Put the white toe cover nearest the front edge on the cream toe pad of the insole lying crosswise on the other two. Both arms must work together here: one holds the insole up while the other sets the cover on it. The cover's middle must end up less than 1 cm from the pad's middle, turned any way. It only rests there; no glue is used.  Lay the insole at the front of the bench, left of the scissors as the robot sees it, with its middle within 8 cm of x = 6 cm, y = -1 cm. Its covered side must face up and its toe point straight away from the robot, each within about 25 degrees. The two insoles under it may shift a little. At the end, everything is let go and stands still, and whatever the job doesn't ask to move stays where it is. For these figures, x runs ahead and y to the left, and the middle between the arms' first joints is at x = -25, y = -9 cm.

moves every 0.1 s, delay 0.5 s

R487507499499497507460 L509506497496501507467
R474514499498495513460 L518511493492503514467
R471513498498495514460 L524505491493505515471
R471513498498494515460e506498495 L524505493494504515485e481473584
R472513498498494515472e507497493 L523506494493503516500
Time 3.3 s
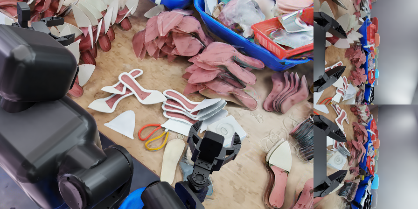C557 R549689356537526589592500461094e466712264 L425690460580526555557500418095e349713363

R475516494497495514483 L520512493489503519500e448420592
R474515496498495515493 L522513489486503523500e447392601
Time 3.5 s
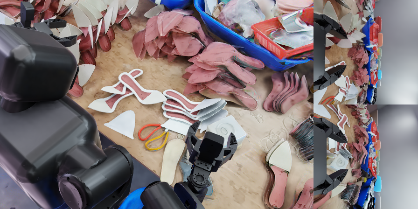C557 R542694356529533590593512466066e467712265 L429695457576542550555499416070e350713377

R472515497498495516500 L520518488483502527500e457369604
R472514498498495515500e506488478 L516525490481500531500e474351598
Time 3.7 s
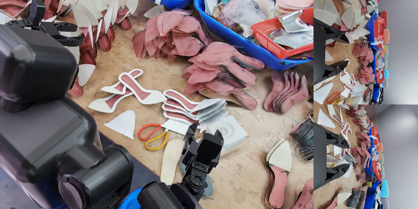C557 R536695356522535591593520470048e467712264 L433695456575546547552501415062e348711385

R475518494497495515500 L507528496483497529500e501385576
R486511496498497509500 L495526507489493525500e519431549
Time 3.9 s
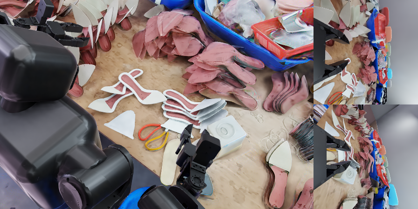C557 R529700355512540591591532474032e469712264 L439696455574552543549503413062e342703399

R484511498498497509500e501489483 L500521506491494522500e542478538
R474516498498495514500e500486479 L512517498491498520500e558500535
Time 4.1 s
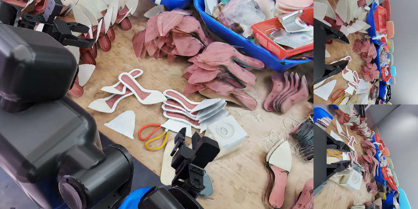C557 R523702356504541591589540478031e469711263 L445696452573558537544502410062e338690410

R468525497497494517500 L524517484490498516500e557505528
R467526498497494516500 L527518476492495512500
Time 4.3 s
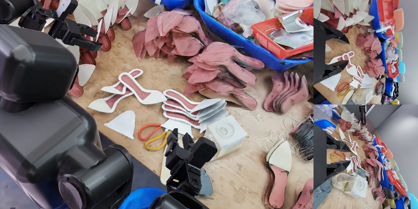C557 R517705354496543590585549480031e470710260 L449700448563572528541500409062e337673424

R464530500497494516500e489486483 L523524467493491509500
R462533501498494516500e490481478 L522528459492488508500
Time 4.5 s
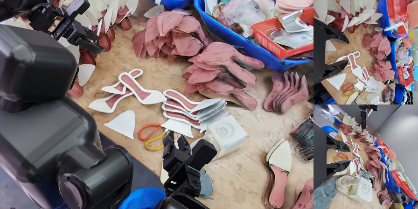C557 R513708354490543590581556482031e470707255 L448706449547585524546500411062e346667434

R458537499497493516500 L521529454492487508500e528496508
R459536501497493516500 L521528455494486507500
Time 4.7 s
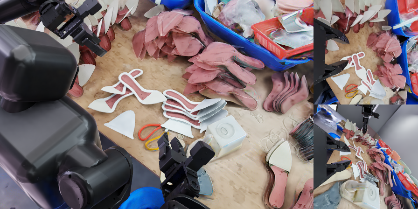C557 R508711354483544588576563484031e469706254 L452708446539590520547499412062e354668437

R460535502497494516500e505488487 L520528457494486507500
R460535501498494516500e511488486 L519529455493487508500
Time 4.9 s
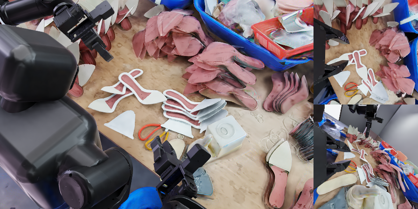C557 R501717354475542587569570486031e467704251 L457713441531593519554499416062e362670440

R458537498497493516500 L518532461494487508500
R459536500497493516500 L516537465494487508500
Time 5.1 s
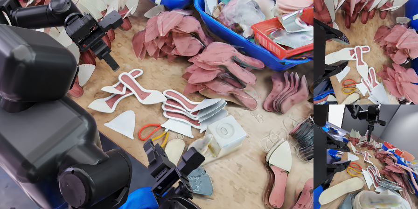C557 R493724354466541585562578487031e465701248 L461719431524596515563496422062e368671441

R465530502498494514500 L511538475495488507500
R470527502498495512500e511505504 L507538481496490505500e523510493
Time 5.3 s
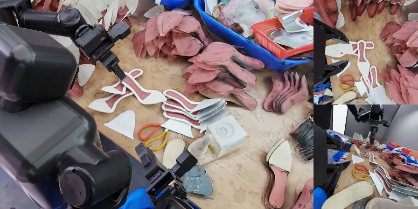C557 R486731355459538583554584489031e465699246 L466725422518598513572496430062e376670442

R480519501499497508500e510502502 L503528489497493504500e516500497
R486512499499498505500 L501517494498496503500
